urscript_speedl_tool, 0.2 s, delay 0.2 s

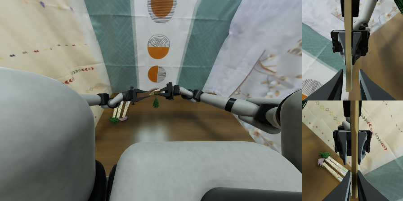R 28 319 372, -99 1 -14, -11 -71 69, 9. L -21 321 362, 99 0 15, 10 71 -70, 23. Base. Camera 533, 0 72 70, 100 0 0

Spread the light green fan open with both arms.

speedl(in_tool([0.000, 0.000, 0.000, 0.00, 0.00, 0.00]), a=5) # right
rq_move(255) # right
speedl(in_tool([0.002, -0.005, 0.006, 0.00, 0.00, 0.00]), a=5) # left
rq_move(188) # left
set_base([0.000, 0.000, 0.00])
